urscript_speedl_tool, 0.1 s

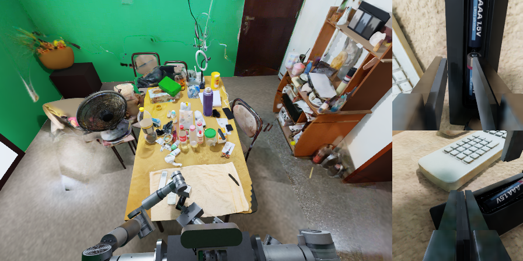R -133 1232 416, -63 42 65, 72 0 69, 0. L -128 1220 481, 0 100 1, 94 0 -33, 16. Camera 1266, -2 75 66, 100 2 0

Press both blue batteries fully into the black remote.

speedl(in_tool([0.000, 0.000, 0.000, 0.00, 0.00, 0.00]), a=5) # right
rq_move(255) # right
speedl(in_tool([0.007, -0.005, -0.002, 0.00, 0.00, 0.00]), a=5) # left
rq_move(204) # left
